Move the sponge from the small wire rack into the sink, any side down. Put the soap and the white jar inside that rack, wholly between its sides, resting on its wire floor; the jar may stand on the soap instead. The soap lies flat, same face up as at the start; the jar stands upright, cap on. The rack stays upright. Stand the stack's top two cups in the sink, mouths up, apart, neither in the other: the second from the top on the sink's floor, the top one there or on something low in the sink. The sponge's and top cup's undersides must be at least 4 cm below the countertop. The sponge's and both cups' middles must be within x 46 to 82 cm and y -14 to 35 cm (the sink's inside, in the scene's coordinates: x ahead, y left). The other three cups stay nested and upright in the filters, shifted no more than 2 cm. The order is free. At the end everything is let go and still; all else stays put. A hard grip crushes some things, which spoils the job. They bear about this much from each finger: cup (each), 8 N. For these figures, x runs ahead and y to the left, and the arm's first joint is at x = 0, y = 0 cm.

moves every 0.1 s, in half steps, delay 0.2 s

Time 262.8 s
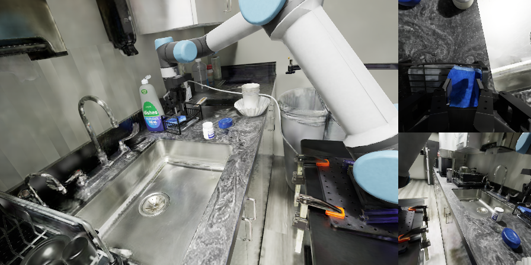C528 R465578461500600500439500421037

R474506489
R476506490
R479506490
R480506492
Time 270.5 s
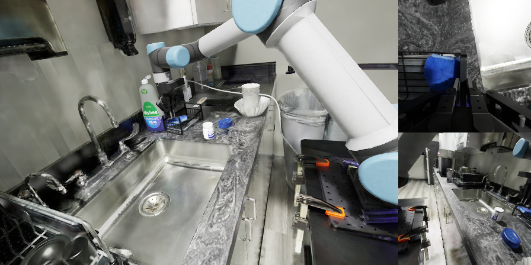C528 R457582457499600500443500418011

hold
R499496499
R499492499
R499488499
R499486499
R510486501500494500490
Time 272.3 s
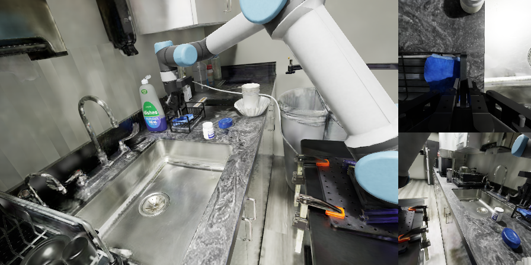C528 R467582457501600499459499409011

R534488508501484501490
R531488508503484503490
R528488508503486503490
R527486507503488503490
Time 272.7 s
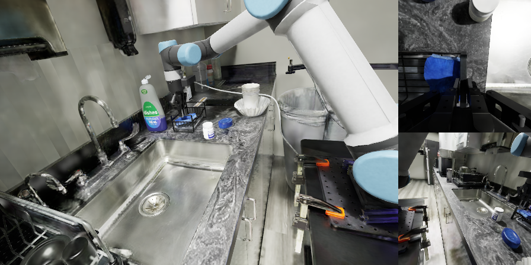C528 R471582457501600499465499406011

R524486507501490501490
R520486505501492501490
R518486507501492501490
R517486505501492501490
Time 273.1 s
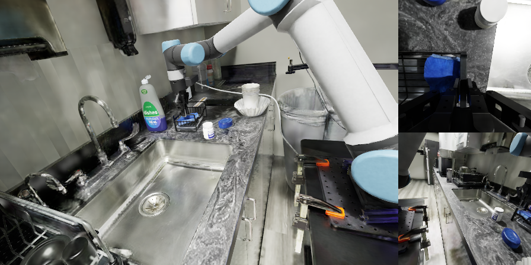C528 R474582458500600499470499405011

R516488507501492501490
R514488505501492501490
R514488505501494501490
R513488507503494500490
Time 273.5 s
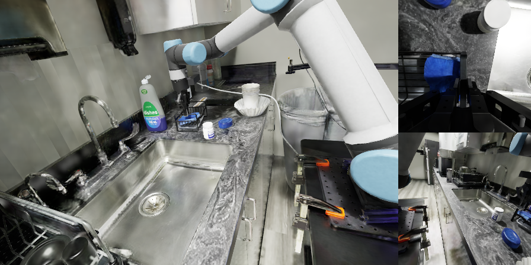C528 R475581458501600499473499404011

R511488506
R511488506503496503490
R511488506
R511486506503496503490
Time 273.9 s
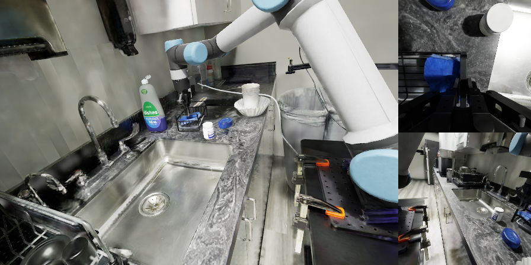C528 R476582458501600499476499403011

R511486506
R511486506501496501490
R511486506
R511486506501496501490
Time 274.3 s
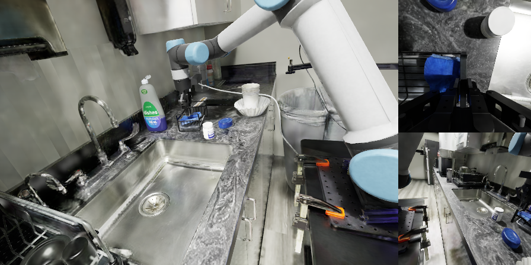C528 R477582458500600499477499403011

R511488506501494501490
R510488507
R509488506
R506488506
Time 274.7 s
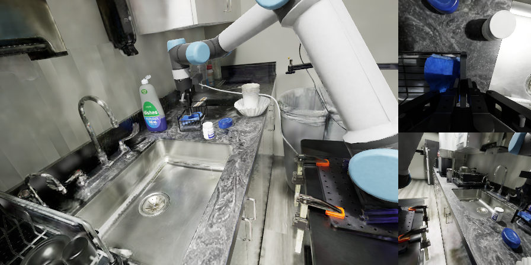C528 R479581458500600499479499402011

R504488504
R503488506
R503488506
R501488504
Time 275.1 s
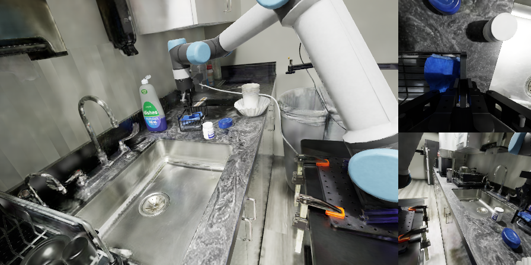C528 R479581458500600499480499402011

R501490504
R500494503
hold
hold
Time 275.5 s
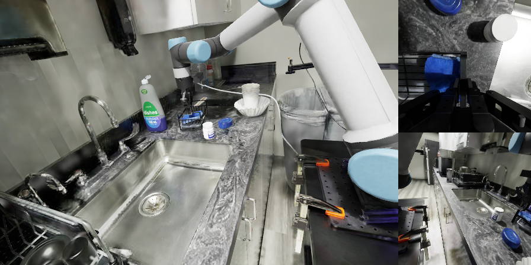C528 R479580459500600499480499402011

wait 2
R499506499
R499510499
R499510499
R500512497
R500512497500500500540
R500512497499500499540
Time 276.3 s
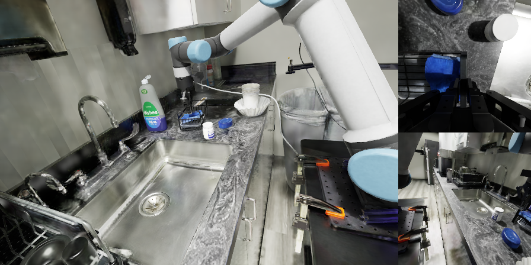C528 R479580459499600500480500402011

R500510497499500499540
R500508497499500499540
R500508497499500499540
R500508497499500499540
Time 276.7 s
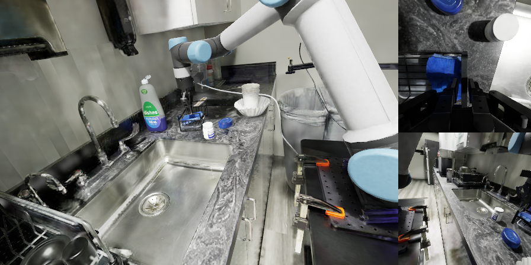C528 R479580459499600500480500402032

R500508497499500499539
R501508499499500499534
R500506500500500500530
R500504500500500500519
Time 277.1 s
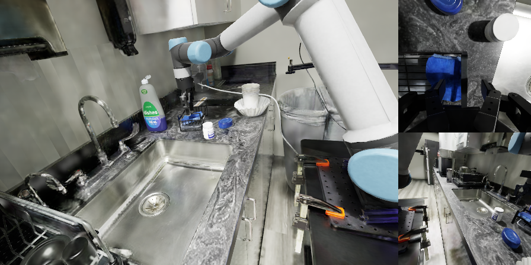C528 R479581459500600500480500402066

R500502500500500500505
hold
hold
hold
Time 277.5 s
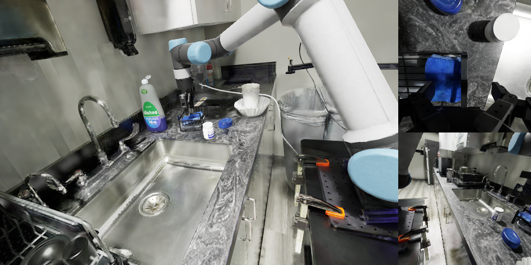C528 R479582459500600499480499402085

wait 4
R500486500
R500474500
R500462500
R500452500
R499450501
R499458501
R499470501
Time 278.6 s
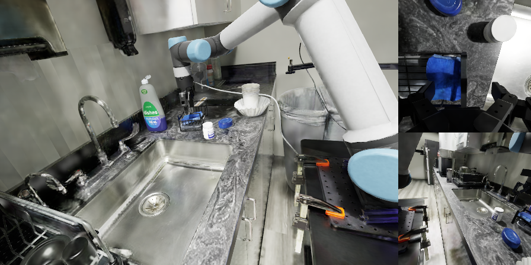C528 R479578458500600499480499402085

R499478501
R500484500
R500486500
R500488500
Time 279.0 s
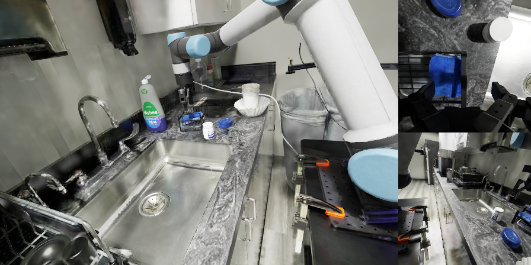C528 R479576459500600499480499402085

R499490501
R499492501
R499496501
hold
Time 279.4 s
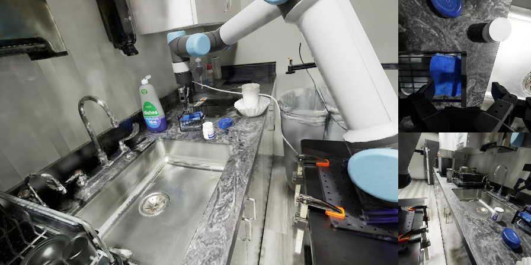C528 R479574459500600499480499402085

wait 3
R497504500
R489506506503502506500
R478510514506506511500
R463514523510510521500
R449516532513512530500
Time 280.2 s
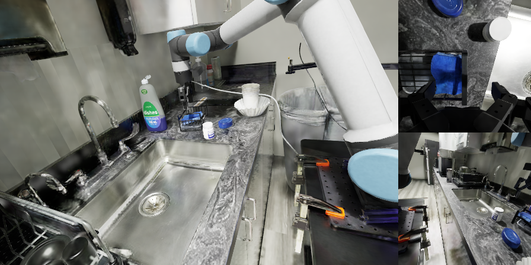C528 R479574459499600500480500402085

R437518539515516539500
R427514546516516546500
R420510550518518554500
R417502553520518559500
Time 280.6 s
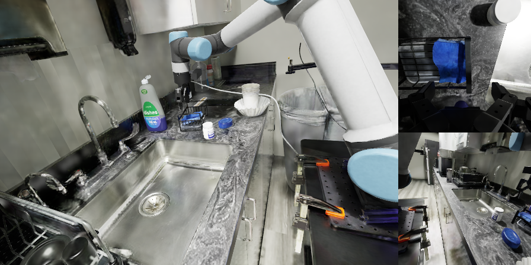C528 R472575463485599507474503403085

R417492550522516563500
R421482546522516566500
R427472538521512568500
R437462528519510569500
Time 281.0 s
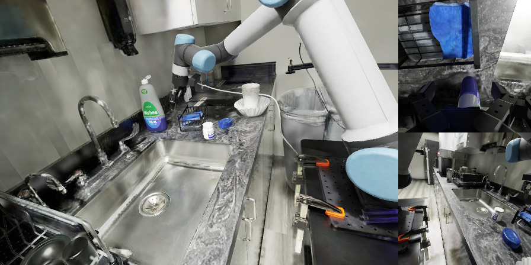C528 R461574469462591517467504406085

R445454516521506568500
R456448505519504566500
R466444495519500563500
R477444486518498559500
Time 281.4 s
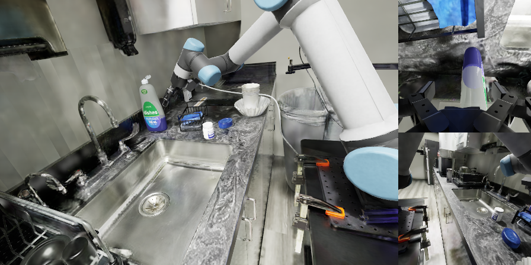C528 R453568472439574527462502407085

R486448480518496554500
R493452476516496546500
R500460475513494538500
R503470477510496530500
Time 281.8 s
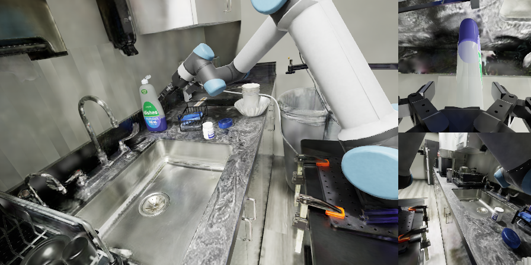C528 R449560470423555531463500407085

R504480482507496521500
R506492489504498513500
R506500494501498507500
R504506499
